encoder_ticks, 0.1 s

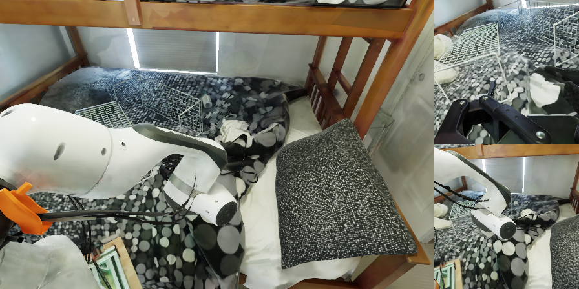R joints 9 -16 -4 -156 85 110 56, 374 264 327, 5 96 -29, 96 -13 -25, 85. Camera 162 -302 906, 43 63 -65, 82 -57 0
2155,1864,2007,275,3013,3296,2679,85

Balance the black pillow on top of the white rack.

2124,1925,1963,313,3025,3256,2678,84
